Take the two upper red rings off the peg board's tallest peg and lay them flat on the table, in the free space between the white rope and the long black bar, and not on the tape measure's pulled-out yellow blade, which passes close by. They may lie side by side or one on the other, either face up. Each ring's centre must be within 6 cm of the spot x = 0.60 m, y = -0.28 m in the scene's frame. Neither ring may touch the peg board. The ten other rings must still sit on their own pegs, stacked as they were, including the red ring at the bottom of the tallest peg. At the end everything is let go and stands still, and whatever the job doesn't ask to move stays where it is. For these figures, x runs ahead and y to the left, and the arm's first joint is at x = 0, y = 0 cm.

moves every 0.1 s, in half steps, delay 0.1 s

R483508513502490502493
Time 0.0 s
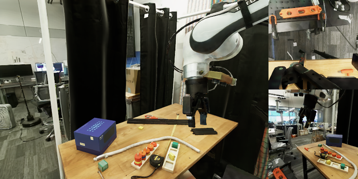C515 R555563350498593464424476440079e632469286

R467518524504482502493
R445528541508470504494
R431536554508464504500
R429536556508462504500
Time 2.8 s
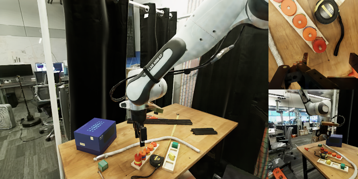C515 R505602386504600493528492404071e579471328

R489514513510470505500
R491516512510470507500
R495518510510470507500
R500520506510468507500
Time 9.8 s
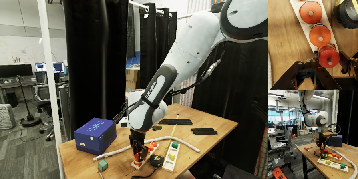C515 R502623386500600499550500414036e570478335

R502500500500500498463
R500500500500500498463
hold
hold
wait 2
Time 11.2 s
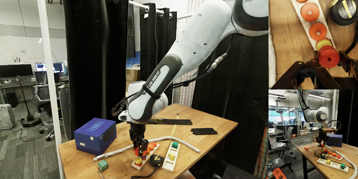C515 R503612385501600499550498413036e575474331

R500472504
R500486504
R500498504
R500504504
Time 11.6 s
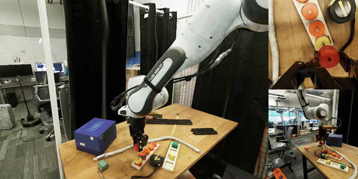C515 R503608385500600499550499413036e577472329

R500504506
R500504506
R500504506
R500504504
R500504504
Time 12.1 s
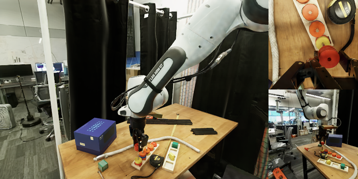C515 R503608386501600499550499413036e577472329

R498504504
R498504502
R498504502
R498504502
R498502504
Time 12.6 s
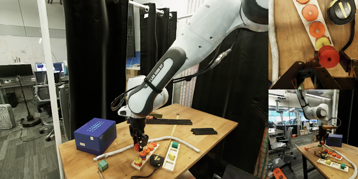C515 R503609386501600499550499414036e577472329

R498500504
R496500504
R496500504
R496500504
R498500502
hold
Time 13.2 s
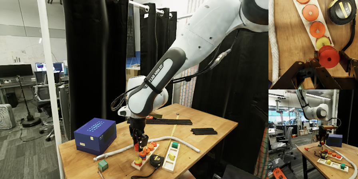C515 R503609386501600500550499414036e577473330

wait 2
R513500523
R527498546
R542498569
R553498581
R557498586
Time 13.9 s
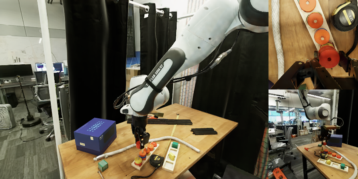C515 R507609394501600500548500412036e578473331

R541500559
R537498556498494500490
R537498556496494500490
R544498567496494500490
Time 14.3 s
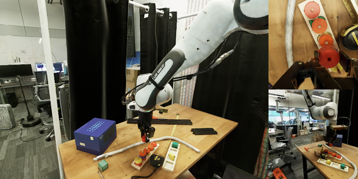C515 R514609404501600502548501412036e579474335

R537498554496494500490
R541498557494494500490
R541498559494494500490
R544496565494494500490
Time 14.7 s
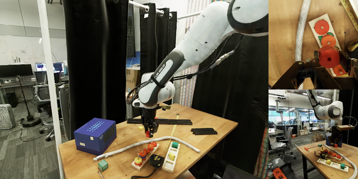C515 R520608415501600502548502412036e580475338

R535496550494494502490
R537498554494494502490
R537498556494494502490
R542498565492494502490
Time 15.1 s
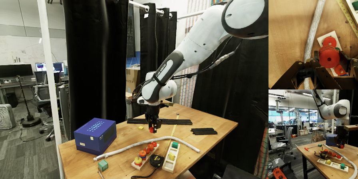C515 R527608425501600503548502412036e581476342

R531498550492494502490
R533498554492496502490
R533498556492496504490
R536498564492496504490
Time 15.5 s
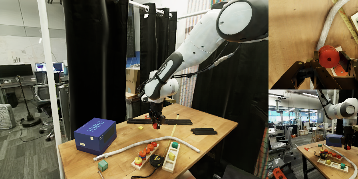C515 R534608434502600503548502412036e581479346

R527498550492496504490
R529502554492496506490
R529504556492494506490
R534506566492494506490
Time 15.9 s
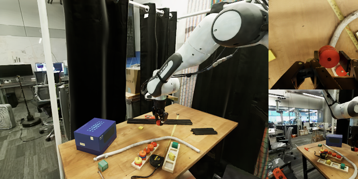C515 R540608444503600503548501412036e582481351

R525506552492494506490
R525514554494496506490
R525524556494496506490
R529530560492496506490
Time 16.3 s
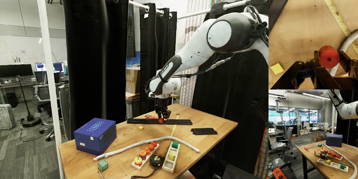C515 R546609454503600503548501413036e582486356

R527548560492496506490
R523564555492496506490
R514562541494494506490
R501564524494494506490
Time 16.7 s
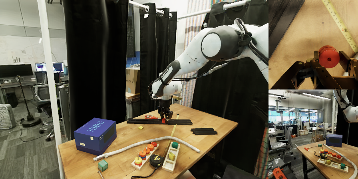C515 R553617462504600502548500412036e582492363

R489558513496494508490
R483550509496496508490
R482536505497496510490
R484530503497496510490
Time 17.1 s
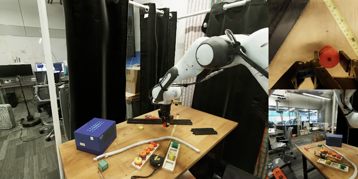C515 R554625464505600501549498413036e581497367

R484524501497496510490
R484522499497496510490
R482520499497496510490
R482518499497496510490
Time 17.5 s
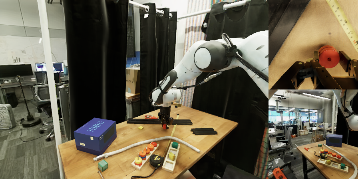C515 R554629464505600501549499413036e580500368

R482518499497496510490
R482518499497496510490
R482516499497496510490
R482512497497496510490
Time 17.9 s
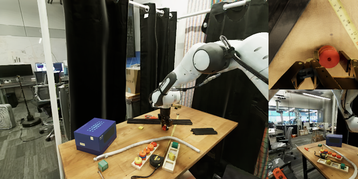C515 R554631464505600501549499413036e580501369

R484506497497496510490
R484504497497496510490
R484504497497496510490
R484504497497496510490
R484504497497496510490
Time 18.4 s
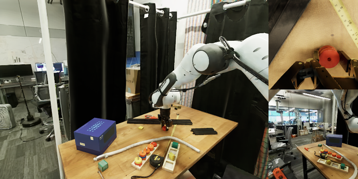C515 R554632465504600501549499413036e580502370

R486504497498498508490
R490504497498498506490
R494502498
R496502496
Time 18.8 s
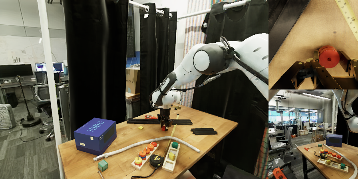C515 R552632465500600500550500413036e581502370

R498502496
R498502496
R498502498
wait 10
R500502498500500498535
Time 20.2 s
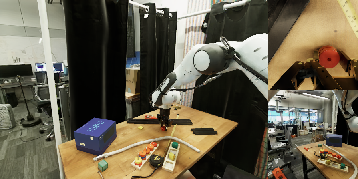C515 R552632464500600500550500414036e581502370

R500502498500500498535
R500498498500500498535
R502490500500500498529
R502468504500502498520
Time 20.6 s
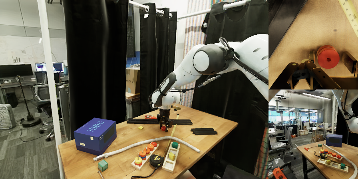C515 R551633463500600499551499414060e581502370

R504450504500502500512
R504420504
R506396500
R508380498
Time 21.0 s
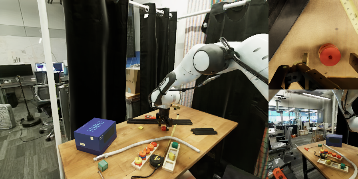C515 R550629465499600499551500414072e581500369

R512374495
R516392493
R519414491
R521442491
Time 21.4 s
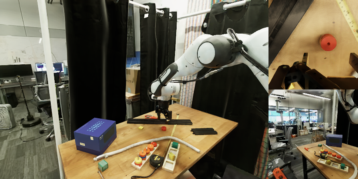C515 R549615465498600499551500414072e583495366

R523464489500502494500
R523474489500502494500
R523478491502502494500
R523478491502502494500
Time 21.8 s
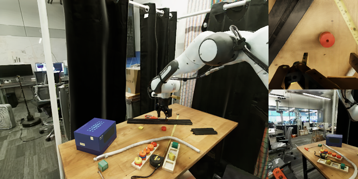C515 R549613465498600499551500414072e583494365

R523478491502502494500
R521478491502502494500
R517480491
R509486490
R502494494
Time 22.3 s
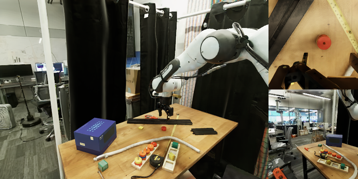C515 R552610465500600500550500414072e584492364

hold
R498504500
R500506504
R500504506
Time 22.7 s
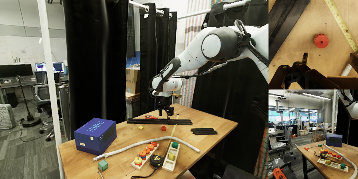C515 R552610463500600500550500413072e584491363

R500504506
R500504506
R498504506
R498504506
R498504506
R498504506
R498504506
R498502506
R498502508
R498500508
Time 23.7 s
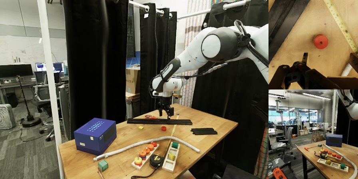C515 R552611463501600500550499413072e584491363

R498500506
hold
hold
hold
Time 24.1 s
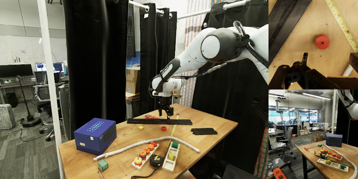C515 R552611464501600500550500413072e584491363

hold
hold
hold
hold
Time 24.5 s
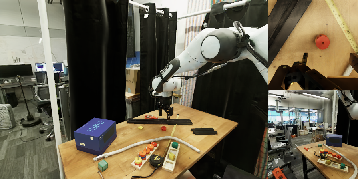C515 R552611464501600500550500413072e584491363

hold
hold
hold
hold
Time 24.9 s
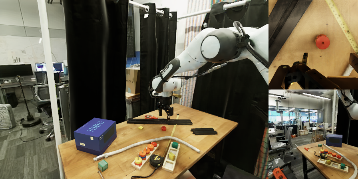C515 R552611464501600500550500413072e584491363

hold
hold
hold
hold
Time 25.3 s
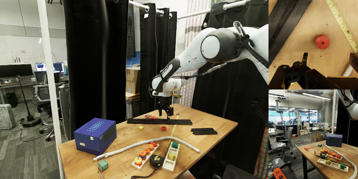C515 R552611464501600500550500413072e584491363

done
